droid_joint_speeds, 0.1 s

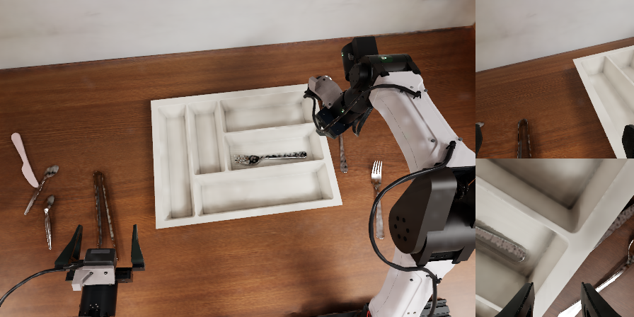R joints -2 125 107 -67 -8 -34, 443 -243 90, 6 14 -99, 53 -84 -8, 33. L joints 0 1 0 -6 3 13, 244 240 167, 99 -5 -14, -8 -98 -21, 94. Camera 162 9 756, 32 -5 -95, -11 -99 1

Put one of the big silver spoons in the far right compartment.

[-0.15, 0.07, -0.04, 0.09, 0.25, 1.01, 0.64, 0.00, 0.00, 0.00, 0.00, 0.00, 0.00, 0.00]
